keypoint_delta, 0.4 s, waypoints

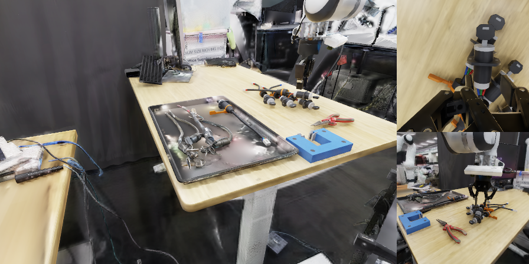R 390 261 832, 0 100 -2, -66 -1 -75, 40. Camera 346, -1 48 88, 100 3 0

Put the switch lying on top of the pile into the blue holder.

R498524499496499501501500509
